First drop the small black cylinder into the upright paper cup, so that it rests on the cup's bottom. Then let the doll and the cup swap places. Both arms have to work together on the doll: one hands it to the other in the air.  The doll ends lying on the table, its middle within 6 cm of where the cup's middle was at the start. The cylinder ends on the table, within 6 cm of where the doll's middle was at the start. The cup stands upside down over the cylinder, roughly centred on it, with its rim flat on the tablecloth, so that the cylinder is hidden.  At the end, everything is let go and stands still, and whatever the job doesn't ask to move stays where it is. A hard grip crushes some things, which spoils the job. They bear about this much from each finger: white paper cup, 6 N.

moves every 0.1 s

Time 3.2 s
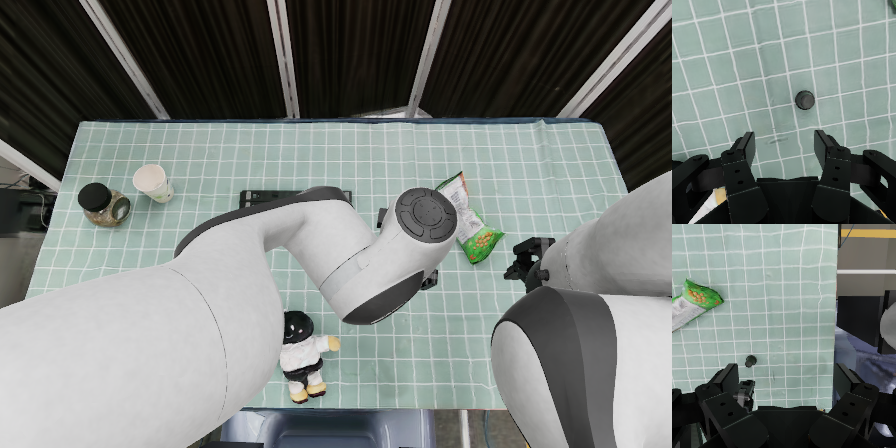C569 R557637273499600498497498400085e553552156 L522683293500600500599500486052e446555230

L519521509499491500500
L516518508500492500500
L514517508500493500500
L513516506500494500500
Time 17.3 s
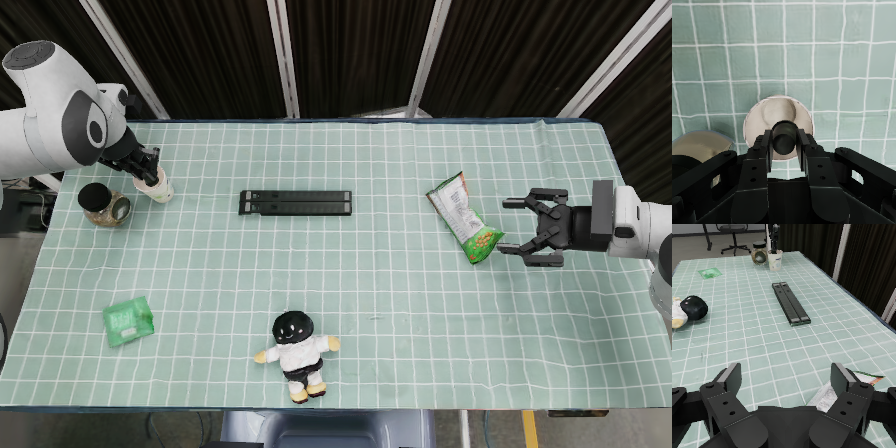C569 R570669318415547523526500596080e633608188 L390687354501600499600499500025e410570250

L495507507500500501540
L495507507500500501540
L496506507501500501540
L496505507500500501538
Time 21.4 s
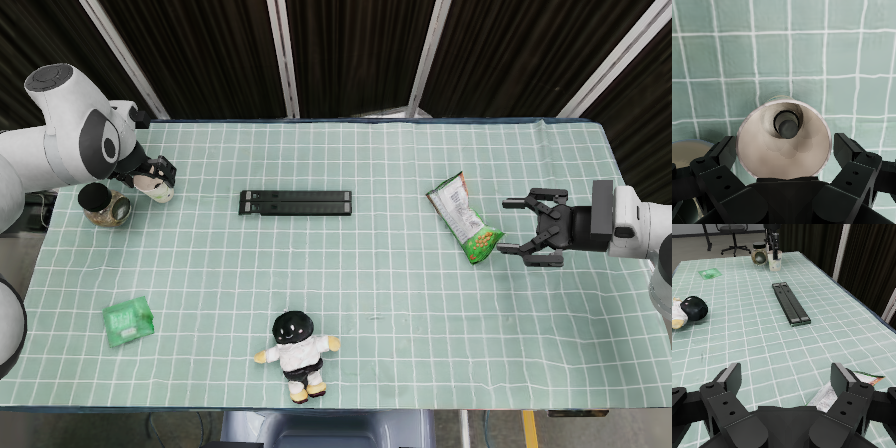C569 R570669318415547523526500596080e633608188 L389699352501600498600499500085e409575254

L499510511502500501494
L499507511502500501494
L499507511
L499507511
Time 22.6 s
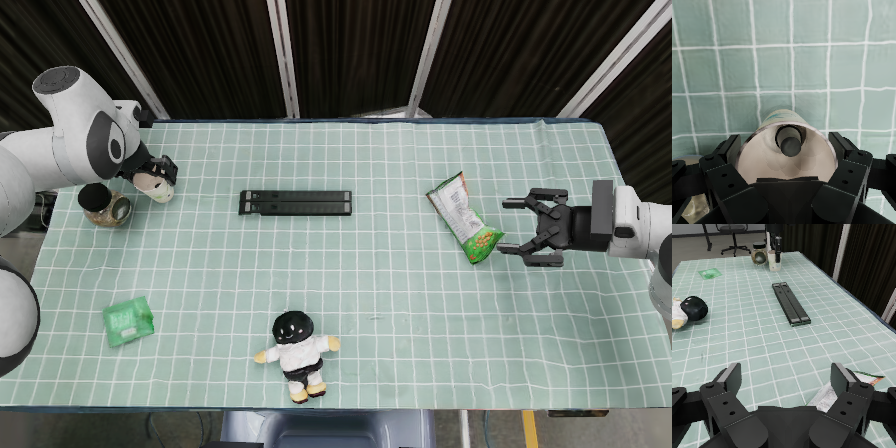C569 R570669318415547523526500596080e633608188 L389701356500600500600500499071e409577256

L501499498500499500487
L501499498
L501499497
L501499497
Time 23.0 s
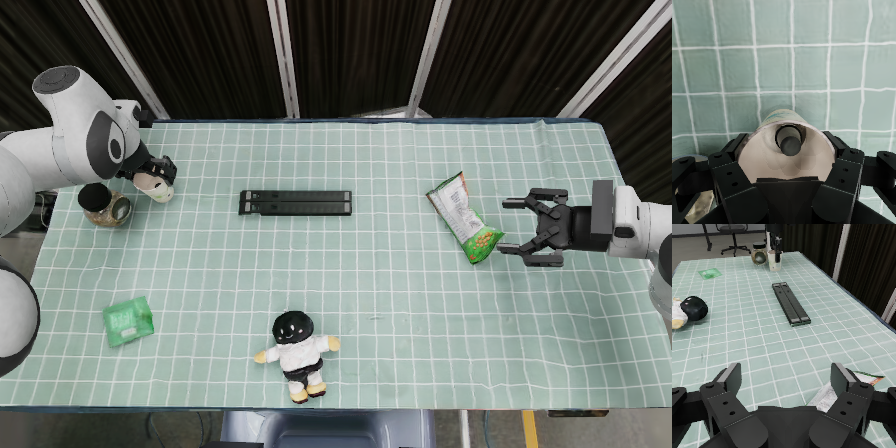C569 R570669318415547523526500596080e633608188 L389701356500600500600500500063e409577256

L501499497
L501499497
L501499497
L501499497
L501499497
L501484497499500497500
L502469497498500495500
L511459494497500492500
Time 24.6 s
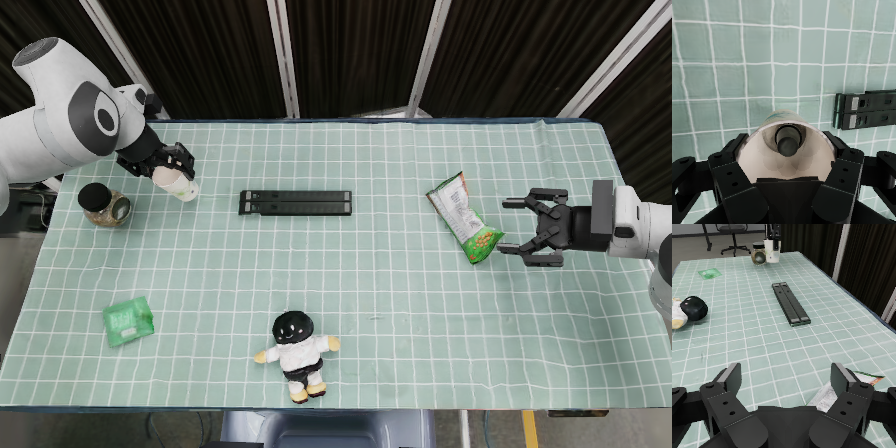C569 R570669318415547523526500596080e633608188 L409685350520598494598480503063e412568249

L550481478497502484500
R486500501 L549480478498503484500
R473500501 L549480479498503484500
R460500500 L548480479498503484500
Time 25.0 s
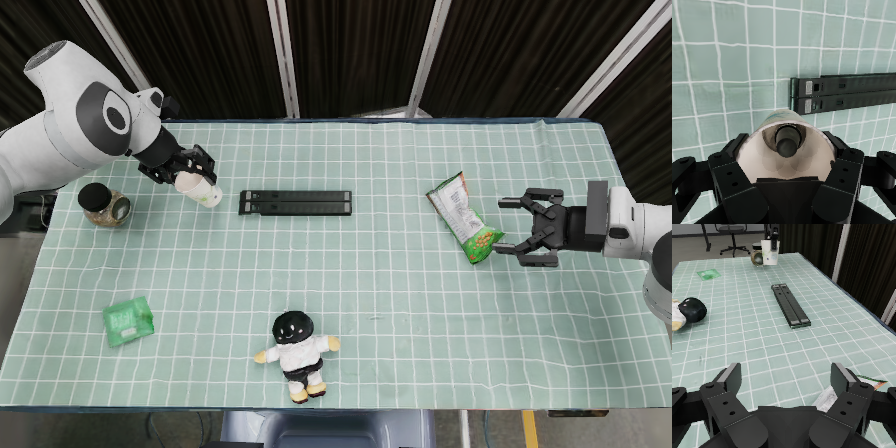C569 R568669318415547524527500596080e633608188 L423682345532594490595468504063e413565246

R453500501 L548480479498502484500
R451501501 L548480479498502484500
R453501501 L549480479498502484500
R455502501 L549480480498502484500
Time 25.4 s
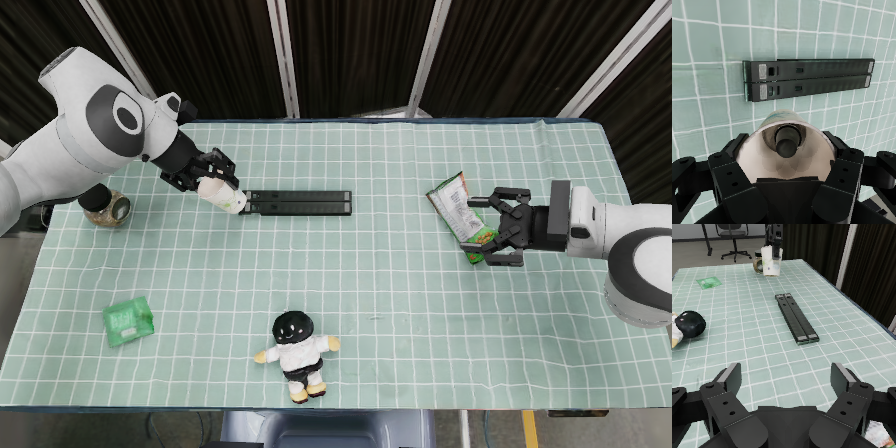C569 R552668318414545524526500596080e633608193 L439678339544589487590456506063e415563243

R456502500e499499518 L549479480498502484500
R457503500499500497500e499498520 L548479481499502484500
R457504500499500497500 L548479481499502483500
R457504500499500497500 L548478481499502483500
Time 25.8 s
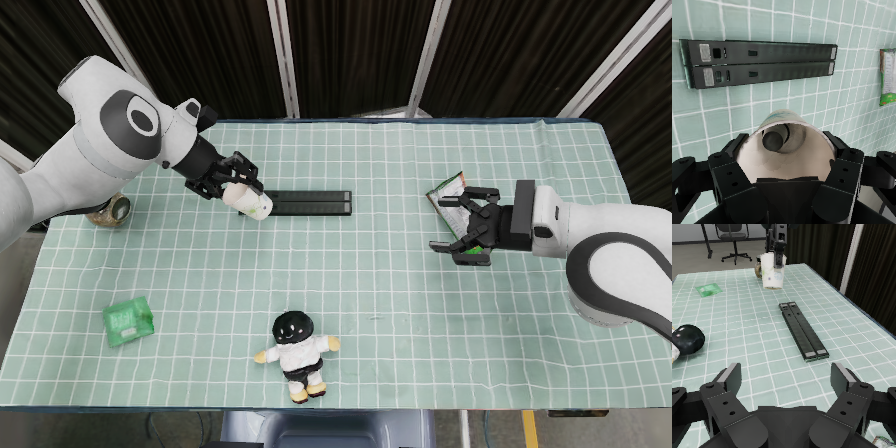C569 R540667318414545524526500596080e633608197 L451675335553583484585447507063e417561242

R456505501499500497500 L547478481499502484500
R457507501499500496500 L547478481499502484500
R457508501499500496500 L548478482499502484500
R457509501499500496500 L548477482499502483500
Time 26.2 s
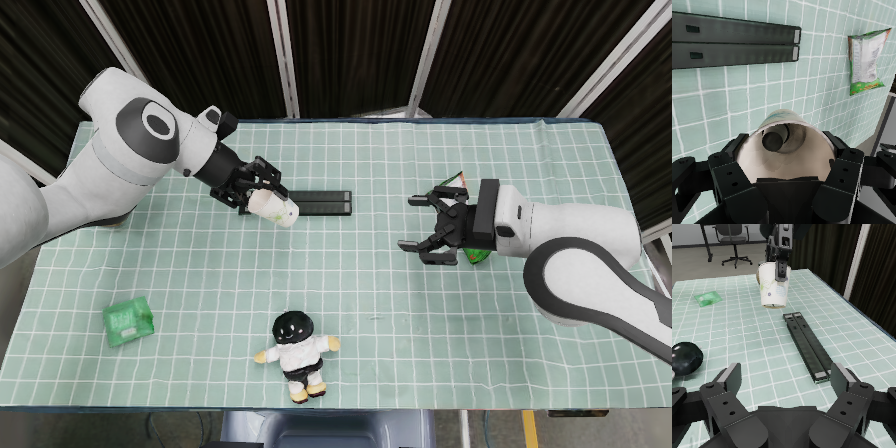C569 R526666318413544524527501596080e632608205 L465672330563576482578438509063e419560240

R458508501499500495500 L548477483499502483500
R458508501499500495500 L548477483500501484500
R459508501500499495500e486490536 L547477484500501484500
R472508501500499495500e489492527 L534480488501501487500
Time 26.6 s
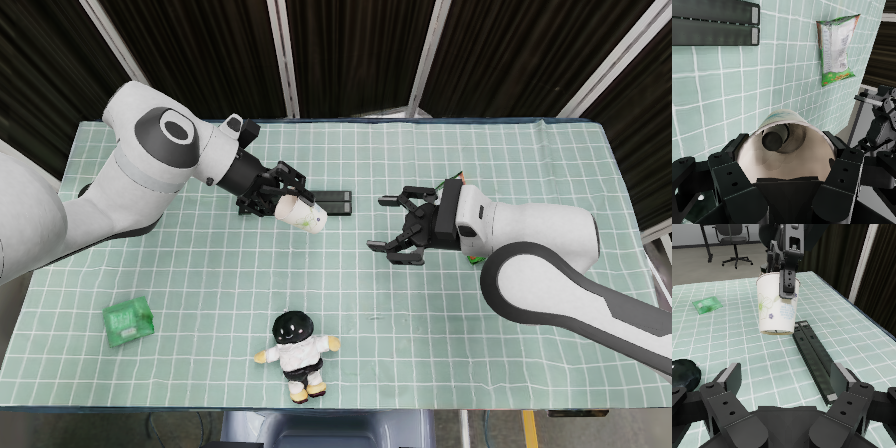C569 R512667318413544523527501596080e629606215 L479669325572567480569429512063e420559240

R475508501500500496500 L531481489501502488500
R479507502500500496500 L528482491501501489500
R480507502500500496500 L528482492501501489500
R483507501500500496500 L524483494502501490500
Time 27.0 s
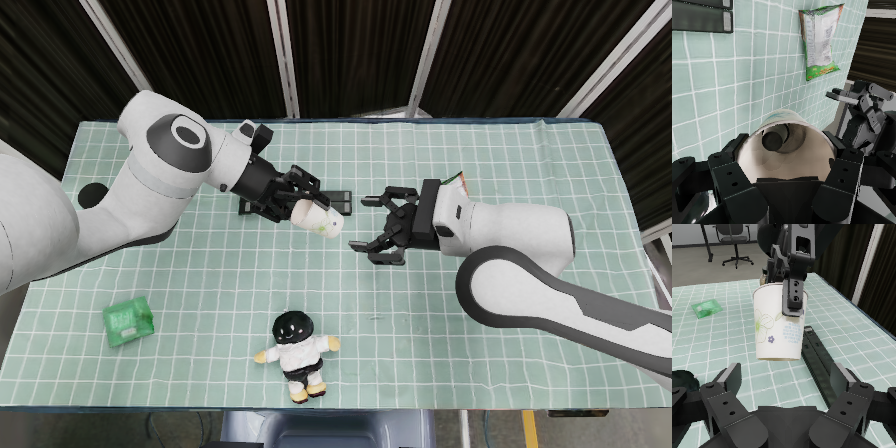C569 R504667318413544523526501596080e627606221 L487667322576561478564425513063e421559239

R485509502500500496500 L517484496502502492500
R488511503500500496500 L511486498503501493500
R491512504500500496500 L507486500503501494500
R494510504500500496500 L506487501503501494500
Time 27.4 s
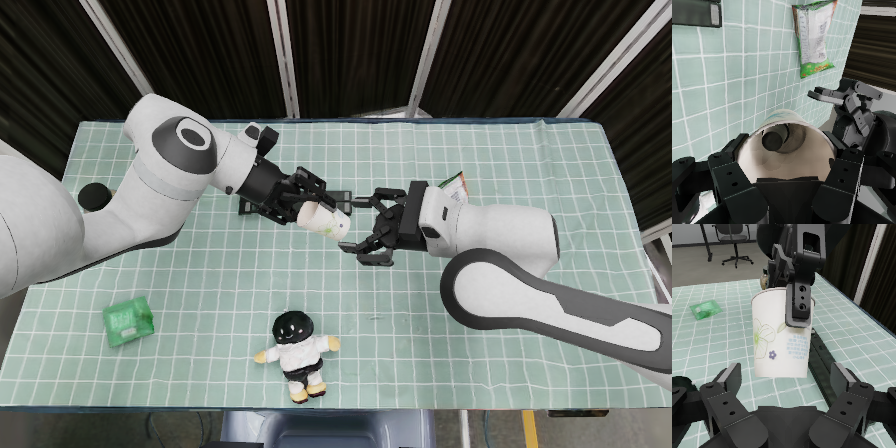C569 R499668318413544523526501596080e625605225 L490666320577559478563423514063e421558239

R495509505500500496500 L505487501503501494500
R495509506500500496500 L505487501503501494500
R494510507500500496500 L504489501502501495500
R493510508500500496500 L501492501502501497500
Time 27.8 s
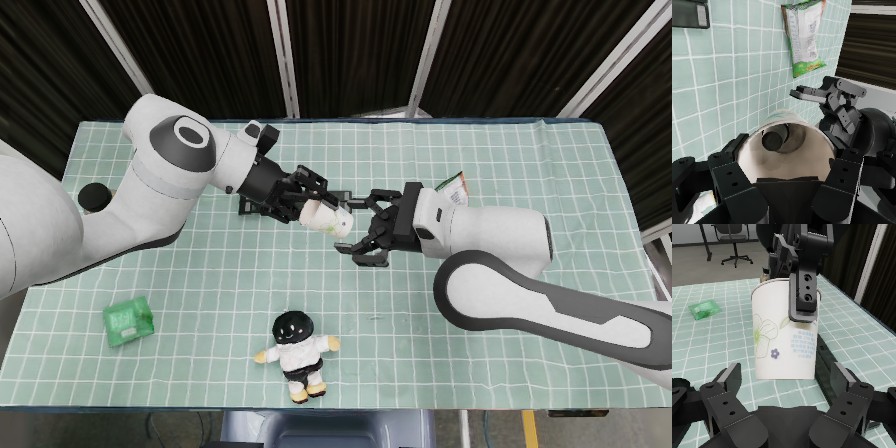C569 R497669318414544524527501596080e624605227 L491664320580557478560421512063e422558239

R494509508500499496500 L500496501
R497508507500499496500 L499498501
R499506507500500497500
R501506506500500497500
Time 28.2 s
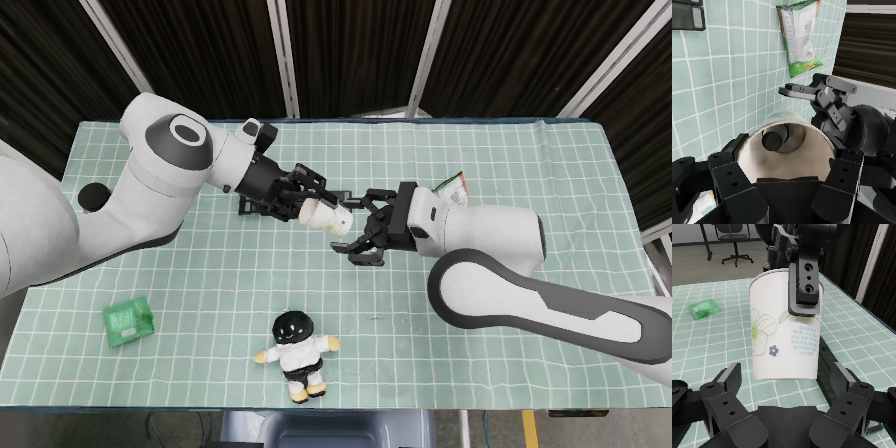C569 R496670318414545523527501596080e623605229 L491662321580556479559420510063e421558238

R501506505500500497500
R501505505500500497500
R500504504500500497500
R500503503
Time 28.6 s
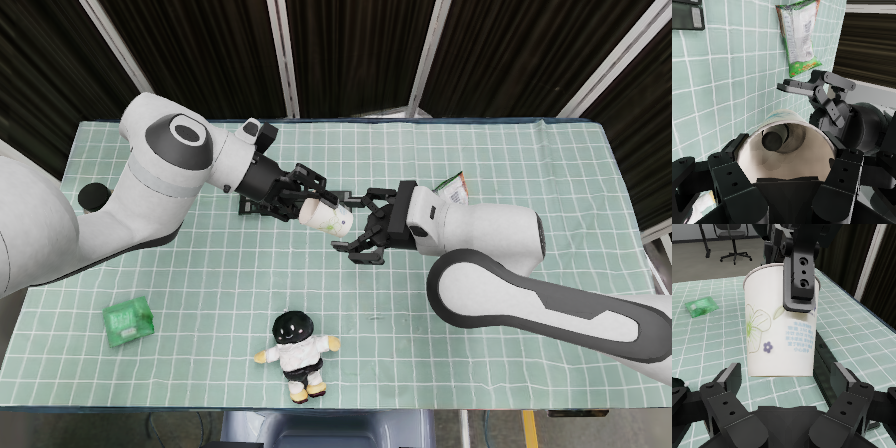C569 R496671319414546523527501596080e622605230 L491662321580556479559420510063e421558238

R500502502
hold
hold
hold
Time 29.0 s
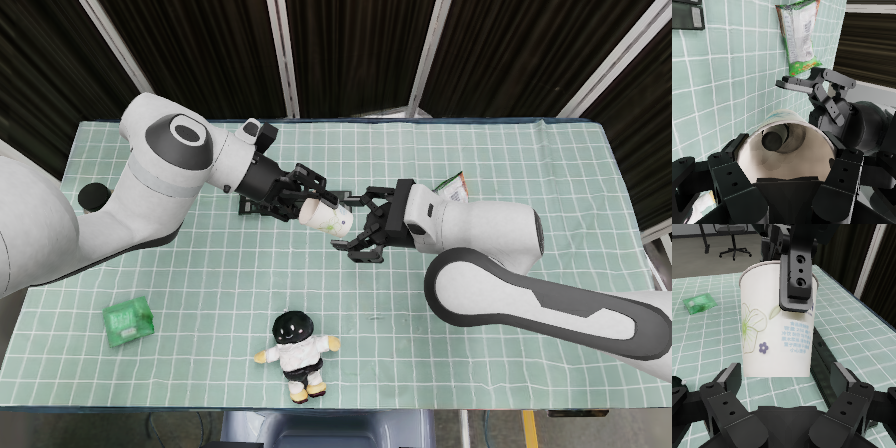C569 R496672320415547523527500596080e621604231 L491662321580556479559420510063e421558238

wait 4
R496501498
R492502498
R487504498499500501500
R484505498498501501500
R486504499
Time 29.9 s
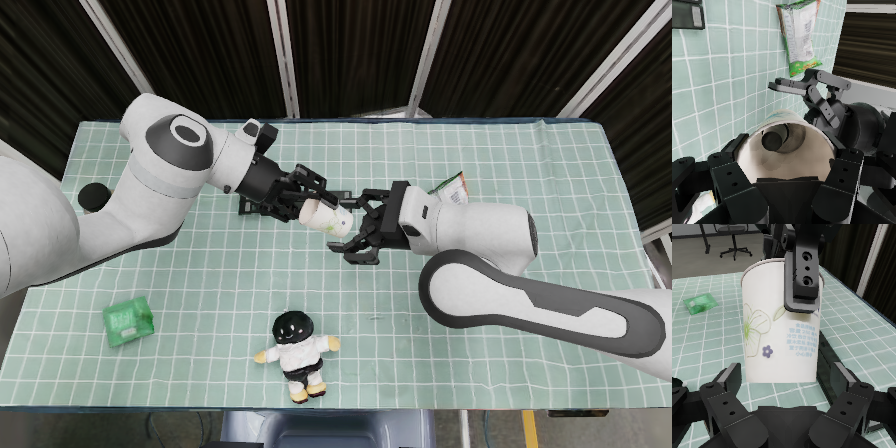C569 R494673319415548523527501596080e620604232 L491663320580556478559420511063e421558238

R491502500
R496501501499501501481
R500500502500501500481
R501500502500501500485
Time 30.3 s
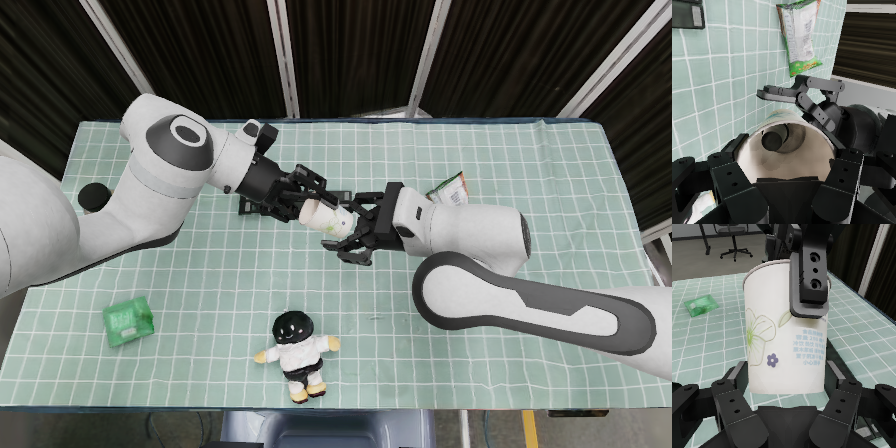C569 R492673319415547523527502596064e619604234 L491663320580556478559420511063e421558238

R500500502500501500494
hold
hold
hold
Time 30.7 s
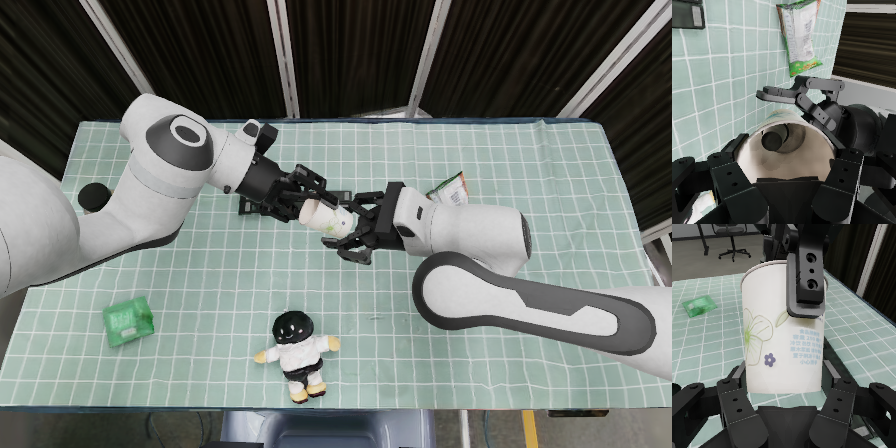C569 R492673319415547523528502596061e619604234 L491663320580556478559420511063e421558238

hold
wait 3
R500500500500500500487
R501500500500500500487
R501500500500500500491
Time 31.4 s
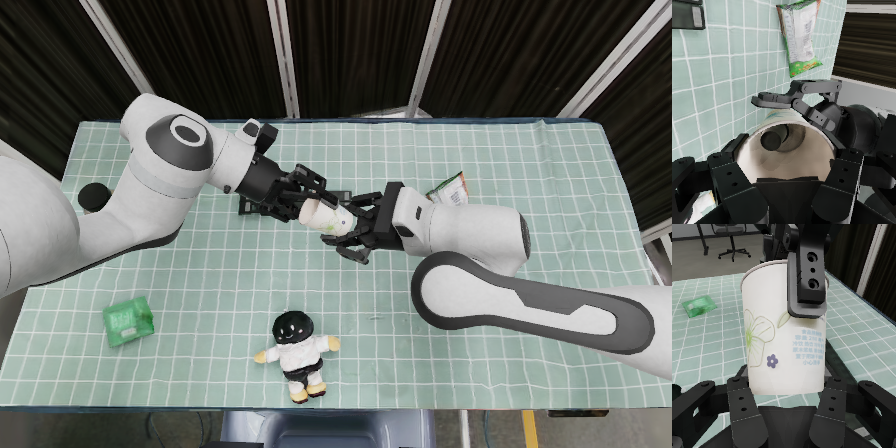C569 R492673319415547523528502596049e619604234 L491663320580556478559420511063e421558238

hold
hold
hold
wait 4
L500500500500500500522
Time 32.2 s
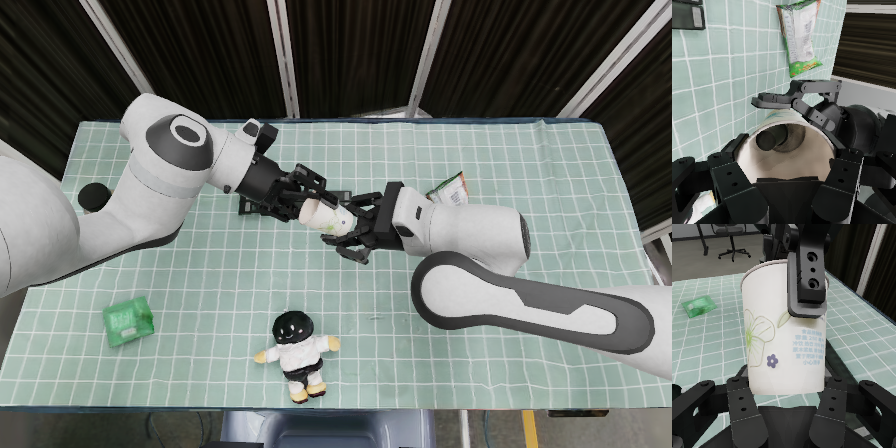C569 R492673319415547523528502596048e619604234 L491663321580556479559420511064e421558238

L500500500500500500522
L500500500500500500519
L500501499499500500510
hold
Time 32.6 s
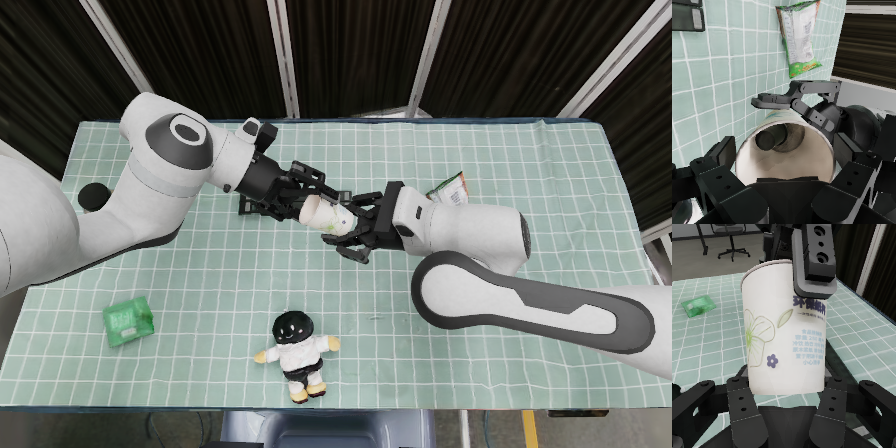C569 R492673319415548524528502596048e619603234 L491662321580556479559420511085e421558238

hold
hold
hold
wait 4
L488491503
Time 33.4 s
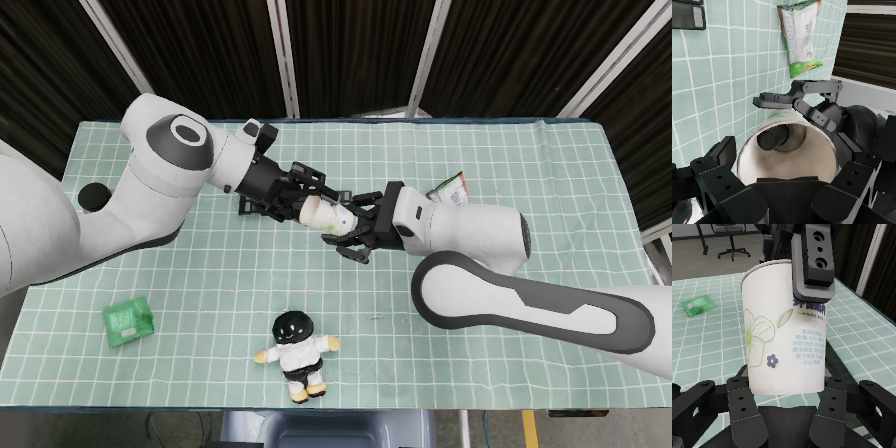C569 R492673319415548524528502596048e619603234 L491663321580556478559420511084e421558239

L477483506
R504500485496498500500 L466478503501502501500
R509501471492497500500 L460476499503504502500
R514502458489497499500 L464484482507510505500
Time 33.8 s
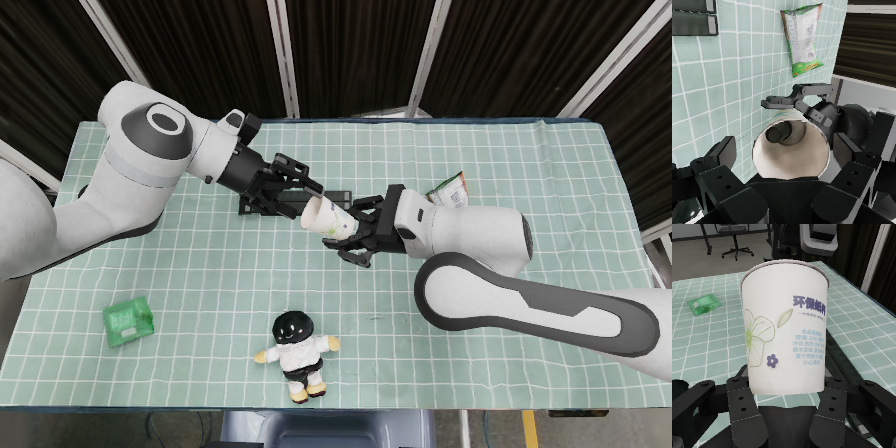C569 R493674316415548521526505596048e620603232 L482660323579557477560421509084e419557237

R518500452487497499500 L472493467511515507500
R519500448486497498500 L480502455514520509468
R518500448485497497500 L484508446516522510468
R517501448485497497500 L484511441516523511471
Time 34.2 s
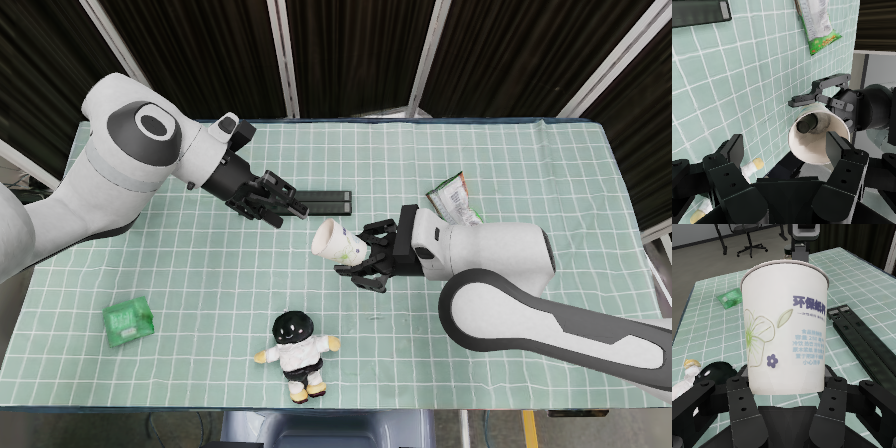C569 R498675304414550513523515596048e625601222 L477660316571565472565425493072e421555233

R517501449484498496500 L484512440517523511480
R517502449484498496500 L483513441518522511490
R517502450485498496500e506485459 L482514442519522512500
R518502450485498496500e505487458 L481515443519522512500
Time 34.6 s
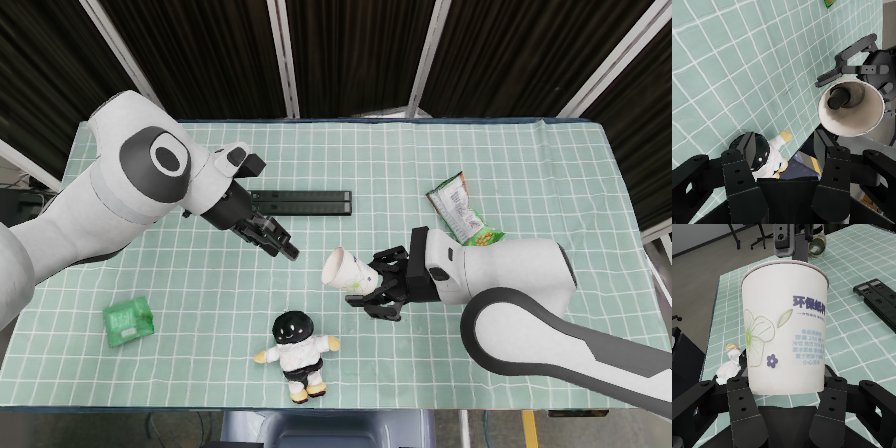C569 R503675288415553501519529594048e627596210 L472665300556576466567435465052e427549222

R518502450485498496500 L481516443519522512500
R518502451486498496500 L480516443520522512500
R518502451486497496500 L479516443520522512500
R518502452486497496500 L478516443520522512500
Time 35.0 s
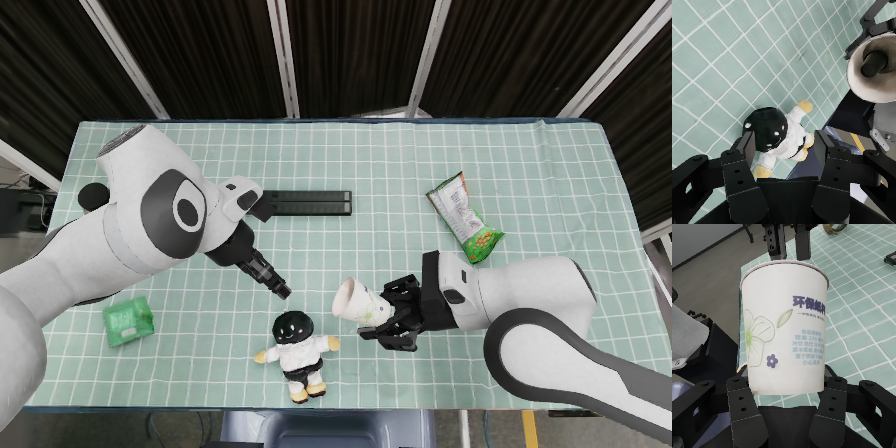C569 R508676274416553491516541590048e628594197 L469670287541585468563448442053e433546209

R518502452486498496500 L476515443520523513500
R518502453486498496500 L475515444520523513500
R518503452485498496500 L475515445520523513500
R518503452485498496500 L475516449520523513500
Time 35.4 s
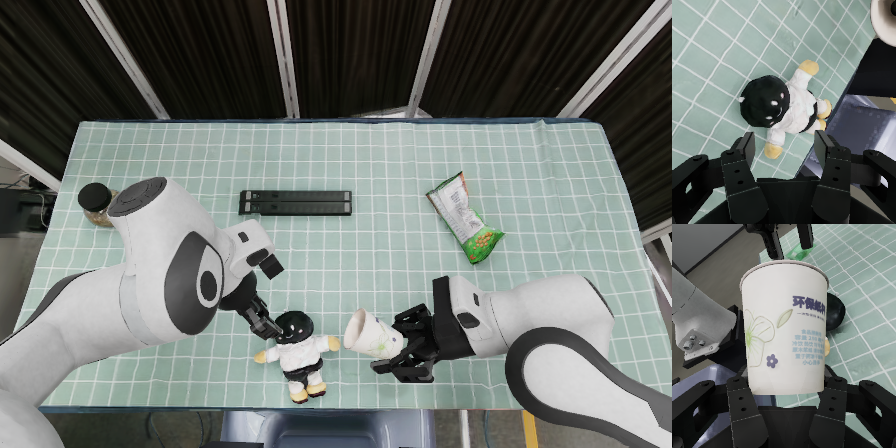C569 R513677260417553481514552584048e627591186 L465675273525593475552465422053e440545193

R518503453485498496500e490491460 L475516453520523513500
R513502467489499496500e493495471 L479511466516516510500
R512502471490499496500 L481514473515515508500
R511502474492499496500 L483515479514513507500
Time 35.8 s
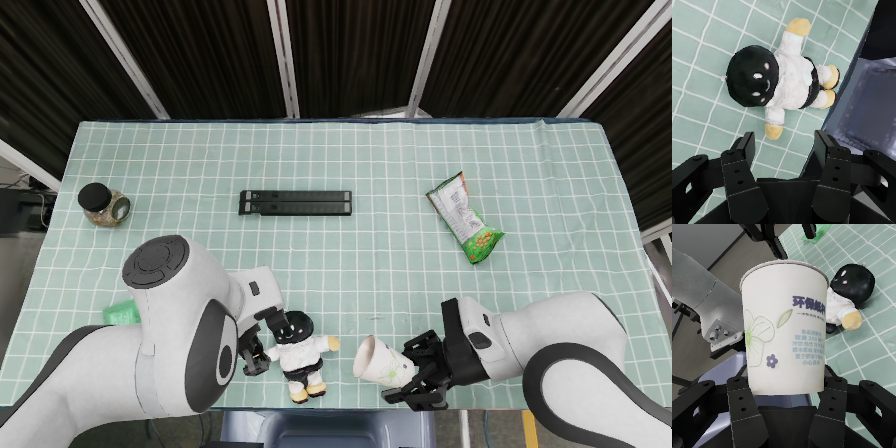C569 R517677249418550473512561578048e625589177 L462679263512598484540480411053e443547179

R511503474492498495500 L485518481513513506500
R510504480494499495500 L488515484510510504500
R508504487496500495500 L490515488509509503500
R506504493498500495500 L491514493508508503500
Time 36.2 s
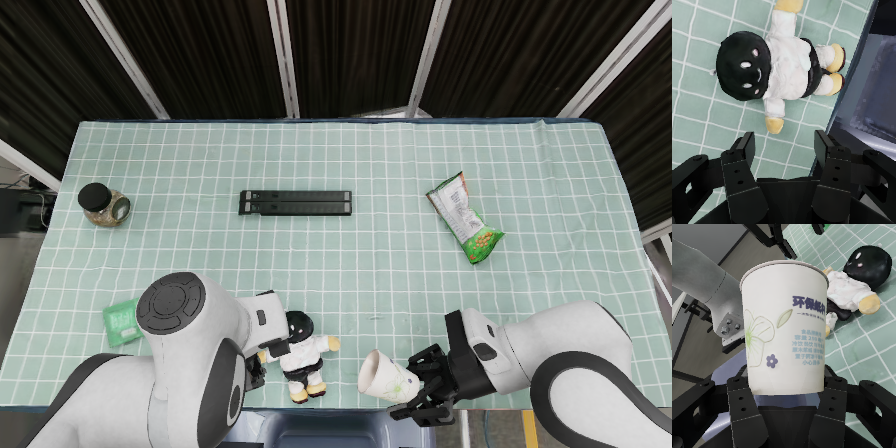C569 R519677244418549470512565575048e623588172 L460683260506599490532489406053e444548175

R505503497498500495500 L493514496508507502500
R504503498499499496500e502505497 L494514496507507502500
R504503499499500496500e503507497 L495514496506506502500e506502498
R504503499499500496500 L495515495505506501500e506501501
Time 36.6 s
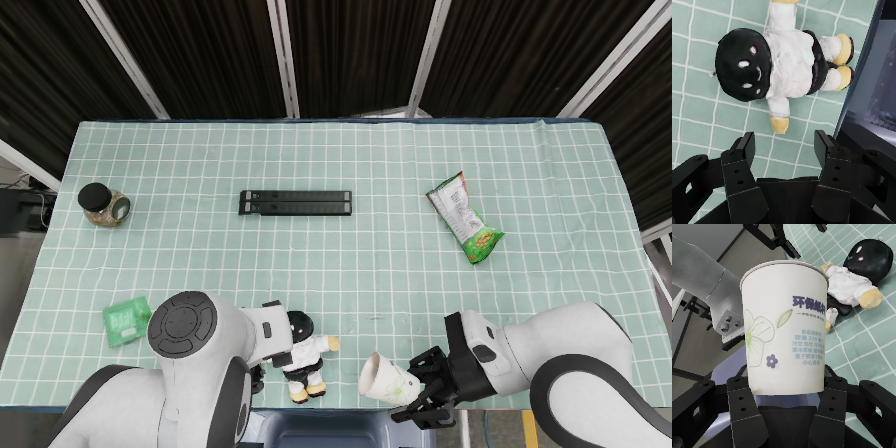C569 R519677243420551469513565575048e623587172 L460686260502600496526495404053e444548174

R503501500 L495515495505506501500
L492513497504505501500
R500498502 L491510498503503500500
R499497502 L491508498
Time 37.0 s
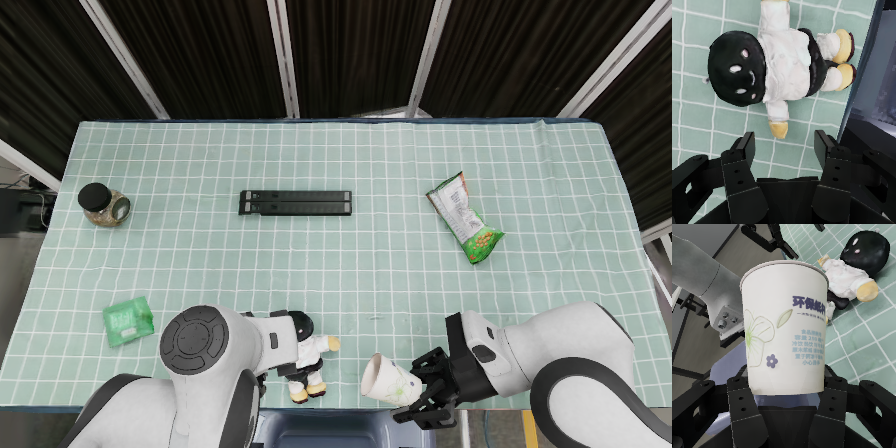C569 R520678243421553469515566574048e623588171 L461688259500600499521499402053e445548175

R498497502 L491506499
R499498501 L491505499
L491505498
L491504498
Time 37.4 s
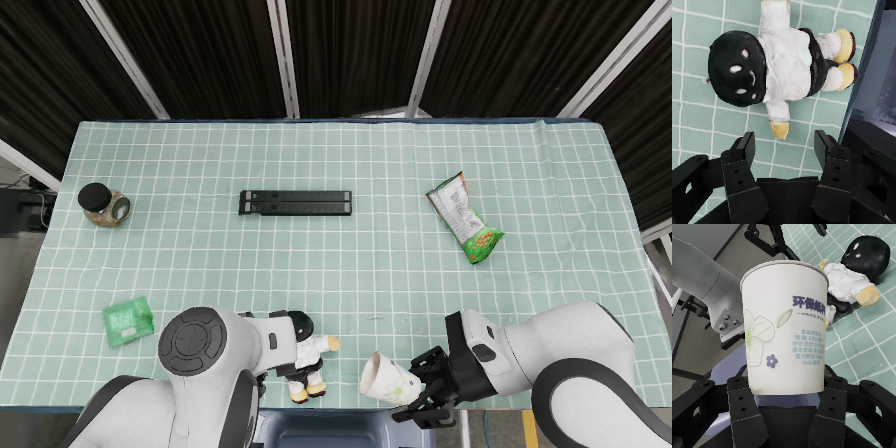C569 R520677243420552469514565574048e624589170 L460689259500600500521500402053e445548176

L492504498
L494503499
L497501500
hold
